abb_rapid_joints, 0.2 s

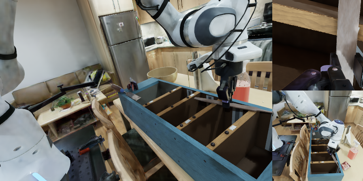R joints -21 36 1 -102 -3 137 61, 614 -232 181, 0 0 -100, 99 17 0, 21. Camera 164 -440 483, 42 82 -39, 81 -53 -24
MoveAbsJ [-21.3,35.8,0.6,-101.9,-3.4,137.2,60.6], vmax, fine, tool0;
g_MoveTo 21.4;

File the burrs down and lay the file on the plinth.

MoveAbsJ [-22.5,37.0,0.5,-100.0,-3.3,136.5,59.3], vmax, fine, tool0;
g_MoveTo 0.0;
